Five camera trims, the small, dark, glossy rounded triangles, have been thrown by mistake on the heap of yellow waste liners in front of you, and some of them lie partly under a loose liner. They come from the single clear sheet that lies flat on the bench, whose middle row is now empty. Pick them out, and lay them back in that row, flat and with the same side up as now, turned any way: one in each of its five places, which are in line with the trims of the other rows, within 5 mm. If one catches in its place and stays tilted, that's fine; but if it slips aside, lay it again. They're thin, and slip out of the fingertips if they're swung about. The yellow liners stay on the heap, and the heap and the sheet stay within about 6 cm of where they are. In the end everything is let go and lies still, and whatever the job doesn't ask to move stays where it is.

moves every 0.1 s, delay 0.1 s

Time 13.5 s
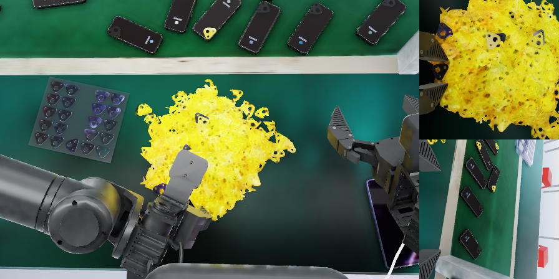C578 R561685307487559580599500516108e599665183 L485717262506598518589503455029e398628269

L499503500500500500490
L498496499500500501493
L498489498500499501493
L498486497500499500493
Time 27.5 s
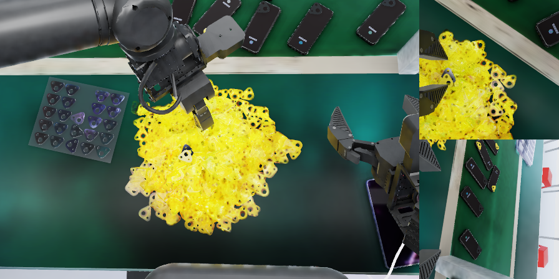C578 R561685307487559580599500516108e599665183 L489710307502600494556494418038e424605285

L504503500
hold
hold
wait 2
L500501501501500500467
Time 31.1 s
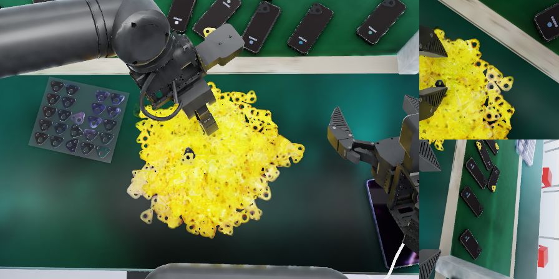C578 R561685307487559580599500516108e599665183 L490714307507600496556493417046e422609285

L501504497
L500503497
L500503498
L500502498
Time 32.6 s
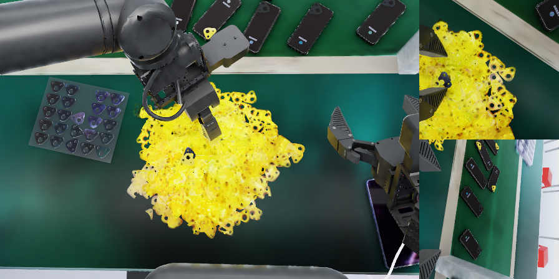C578 R561685307487559580599500516108e599665183 L492711303506599490555489417047e424607286

L506498496
hold
L498499502
L499499501
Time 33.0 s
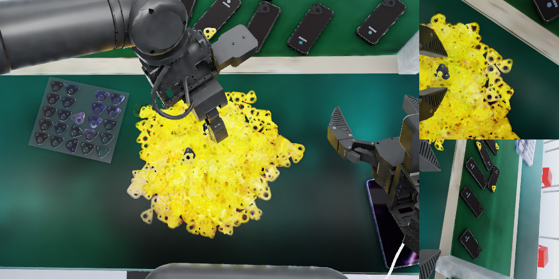C578 R561685307487559580599500516108e599665183 L494710301505599487555487418047e427606286

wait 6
L500501500500501499460
L500502500500501499460
L500503498500501498467
L500503499500502497485
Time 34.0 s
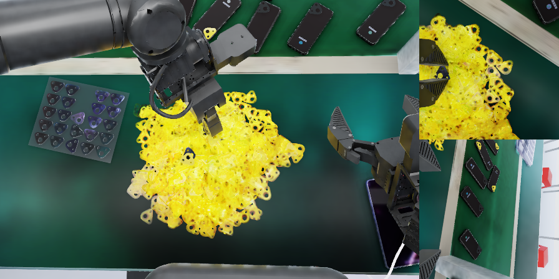C578 R561685307487559580599500516108e599665183 L494711302506599488554487417014e427607286

L501503499499502497500
L502503499
L501503498500501498500
L500503499
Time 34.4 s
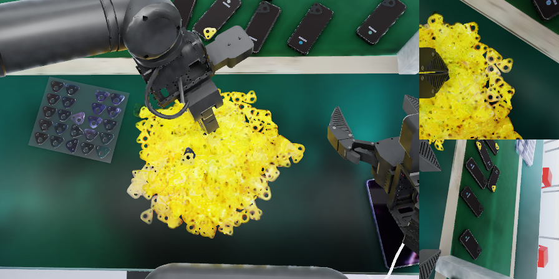C578 R561685307487559580599500516108e599665183 L494712302508599487552485416001e425608286

L501503499500501497500
L501503499500502497500
L501503499499502497500
L502502498
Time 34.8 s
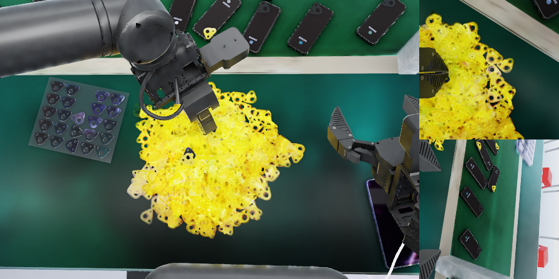C578 R561685307487559580599500516108e599665183 L493713302511599487550483415001e423609285

L501503499
L501503500
L501503499
L500500500
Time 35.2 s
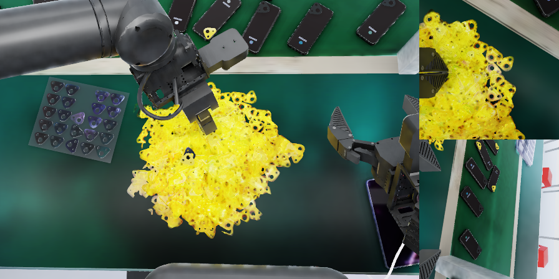C578 R561685307487559580599500516108e599665183 L494714301512598487550482415001e422610285

hold
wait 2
L500499500500500500540
L501497499500500500540
L501499499501500500538
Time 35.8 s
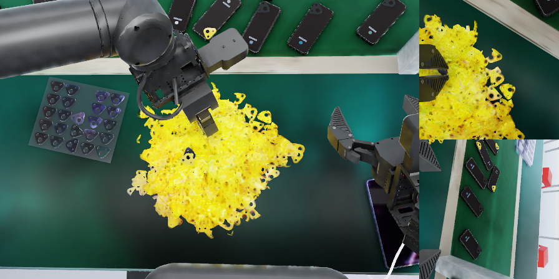C578 R561685307487559580599500516108e599665183 L494713301512598486550482415018e422609285

L502501498500500500520
L502502498500500500509
L502503498
L501503499
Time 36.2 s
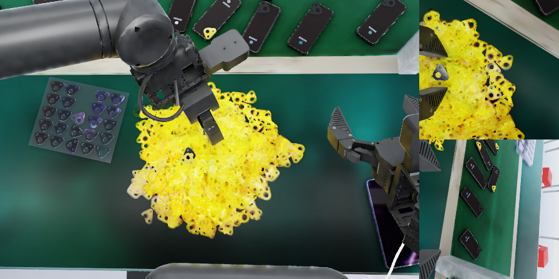C578 R561685307487559580599500516108e599665183 L494713301512598487550483415046e422610285

L501503499
L501502499
L501502499
hold
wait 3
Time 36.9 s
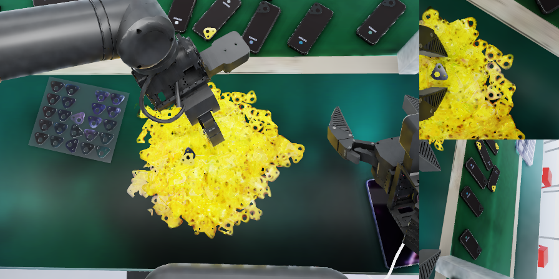C578 R561685307487559580599500516108e599665183 L494714301512598487550483415047e423610285

L500501500497500498467
L500503500495501497467
L501502498496500498474
L501503495498500500488
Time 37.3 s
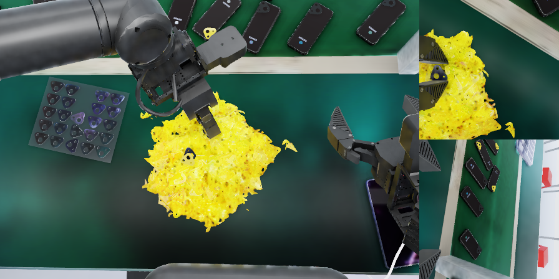C578 R561685307487559580599500516108e599665183 L494714302514598485549479415023e423610285

L500497495498500500494
L499492496498501500494
L498487497498501500494
L498485501500500500504
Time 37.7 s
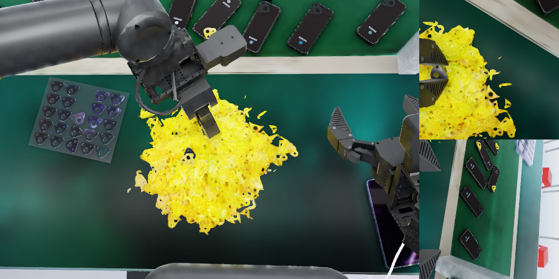C578 R561685307487559580599500516108e599665183 L494713301514597482549478416021e423610285

L499489503
L498496503
L499499501
L499499501
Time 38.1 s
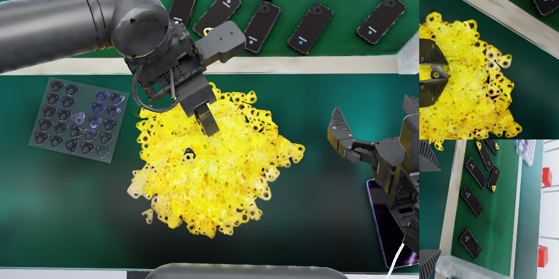C578 R561685307487559580599500516108e599665183 L494710301515597483549478416020e421608285

L499499501
L499499501
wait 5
L492498502500499500500
L484497503500497501500
L470497506501492502500
L459497507502488503500
L452497510502483505500
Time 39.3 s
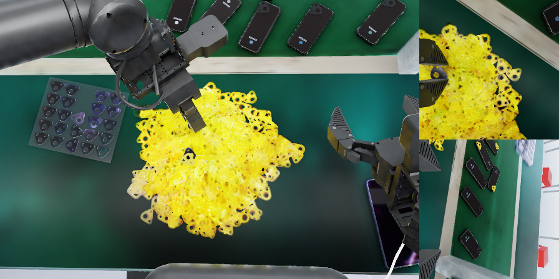C578 R561685307487559580599500516108e599665183 L485708303514598485556480420020e415607282

L453497509502481505500
L452500510502481505500
L452502509502480505500
L454503509503480505500
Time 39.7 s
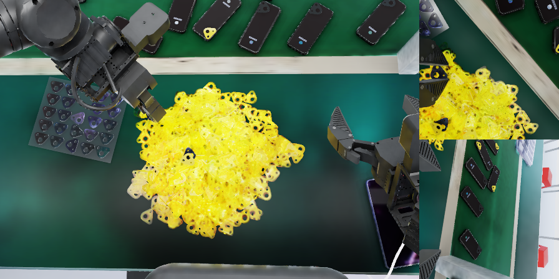C578 R561685307487559580599500516108e599665183 L465707308510599491577487437020e402605274

L454503508503480505500
L453505508502480505500
L451506509502481505500
L452510509502483504500
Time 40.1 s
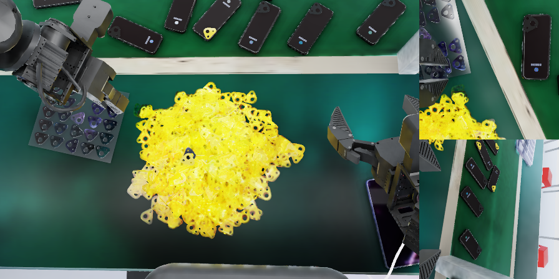C578 R561685307487559580599500516108e599665183 L446709312504600498592495461020e391605266

L454512508501485504500
L468515505500491503500
L483516502500496501500
L494511499
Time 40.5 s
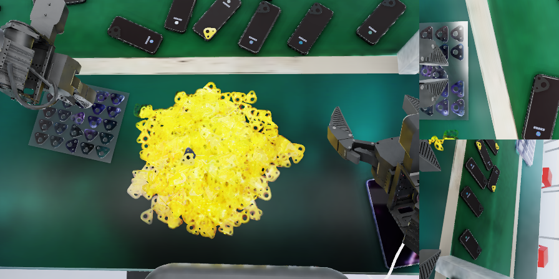C578 R561685307487559580599500516108e599665183 L431713315500600500597500477020e387607260

L497505498
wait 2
L501502500
L501503500
L501504500
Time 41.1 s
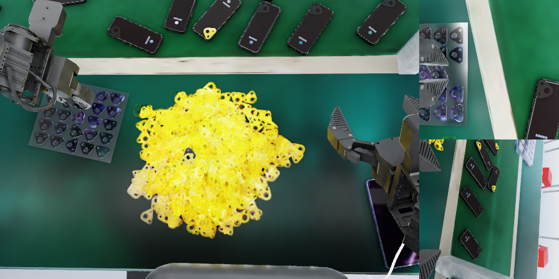C578 R561685307487559580599500516108e599665183 L430715315500600500598500478020e386608260

L500503500
L500502500
L500503500
L500503500
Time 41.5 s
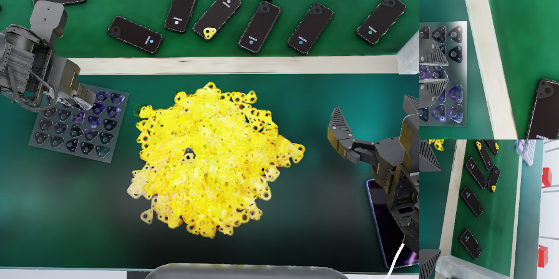C578 R561685307487559580599500516108e599665183 L430716315500600500598500478020e387608261

hold
hold
hold
hold
L500499500500499500518
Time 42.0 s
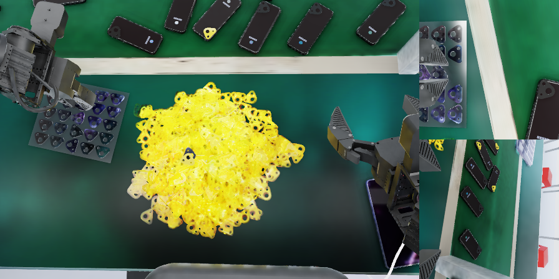C578 R561685307487559580599500516108e599665183 L430717315500600500598500478020e387608261

L500499500500499500518
L505493498500501500515
L510487496500502500506
L527483488500507498500
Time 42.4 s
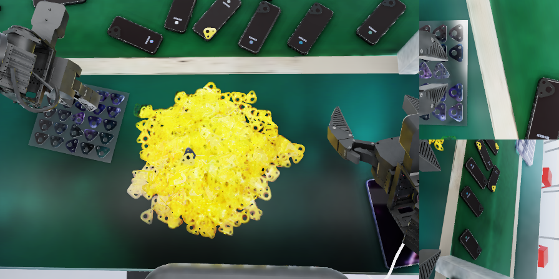C578 R561685307487559580599500516108e599665183 L431715314500600500597500478037e387608261

L541483481500511496500
L550485476500516495500
L551488476500519495500
L551490475499521494500
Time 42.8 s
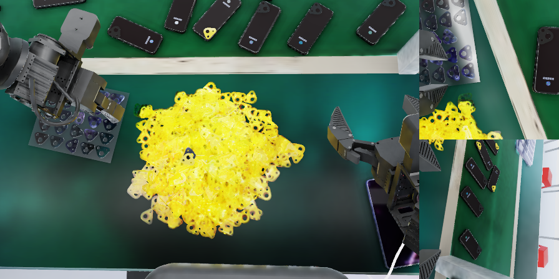C578 R561685307487559580599500516108e599665183 L447710307505600499592495461037e388606262

L550492476499521494500
L549495475499520494500
L550496474499520494500
L550499474499517495500
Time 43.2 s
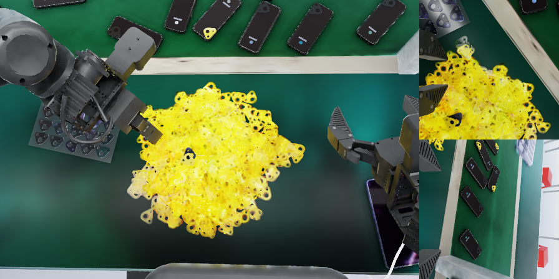C578 R561685307487559580599500516108e599665183 L467707297513599495576487436037e394606269

L550502475500515496500
L535508481500510497500
L522511487499505498500
L509507495
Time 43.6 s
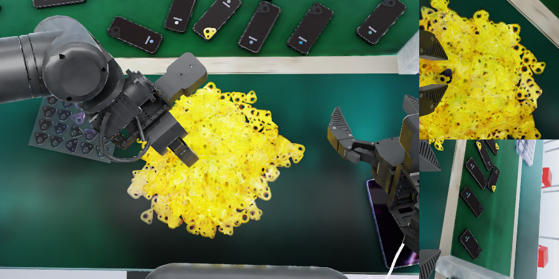C578 R561685307487559580599500516108e599665183 L483709289516598492563484424037e402607275

L503502498
hold
hold
hold
L500500501500500500467
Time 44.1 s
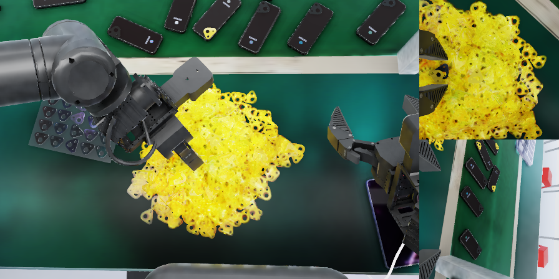C578 R561685307487559580599500516108e599665183 L485711288517598492562483424037e404608276

L500501502500500500467
L499502502500500501476
L499502501500500501493
L498502501
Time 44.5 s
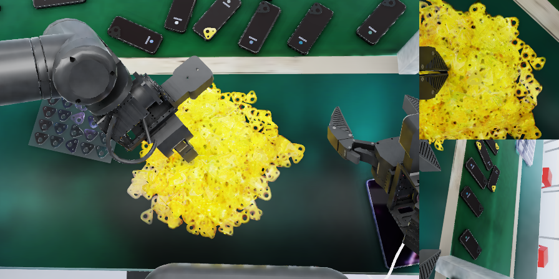C578 R561685307487559580599500516108e599665183 L485711289516598492562483424003e404608276

L498502501
L498502501
L498503501500501500500
L498503501
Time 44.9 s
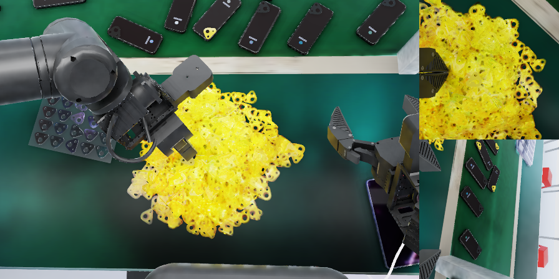C578 R561685307487559580599500516108e599665183 L484711289516598492562484423001e404609276

L498502501
L498502502
L498502502500501501500
L498502501
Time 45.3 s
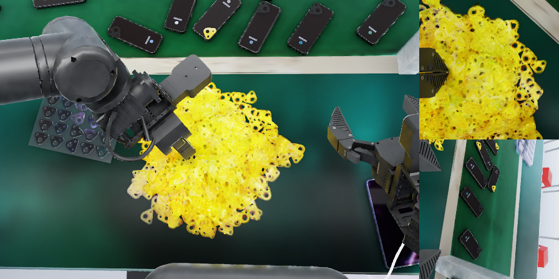C578 R561685307487559580599500516108e599665183 L484712290516598492562484423001e404609276

L499502501
L499503500
L499504499
L500503499
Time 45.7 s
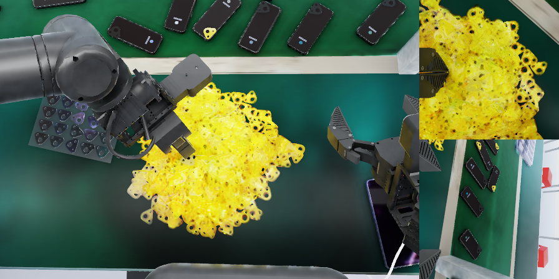C578 R561685307487559580599500516108e599665183 L483713290516598492561484423001e405609277

L500503499500500500505
L500504499
L500500500
L500500500
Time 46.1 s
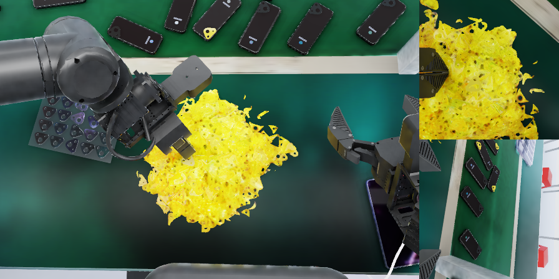C578 R561685307487559580599500516108e599665183 L483714290516598492561484423001e405610277

hold
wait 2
L501498498500500500540
L502496496499500501540
L504498493499501501538
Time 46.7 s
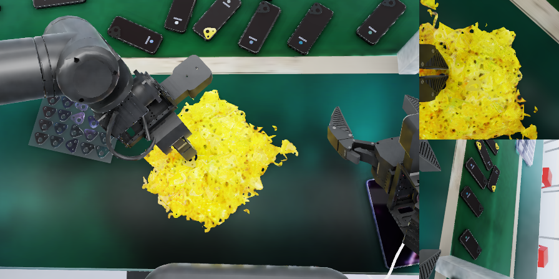C578 R561685307487559580599500516108e599665183 L484713290516598492561484423018e405609277

L504500493500501500520
L503501494499489501509
L502501495497477502500
L499502497496474502500
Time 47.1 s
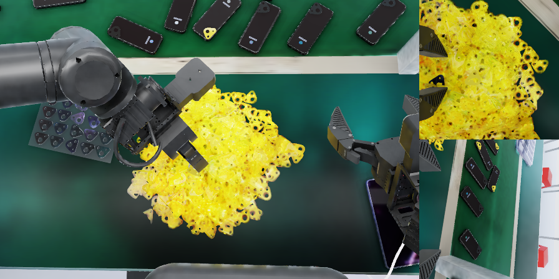C578 R561685307487559580599500516108e599665183 L486713288515599492570484430046e404610277

L499502498495474502500
L499502498495474503500
L499502498496474503500
L500503497498485501500
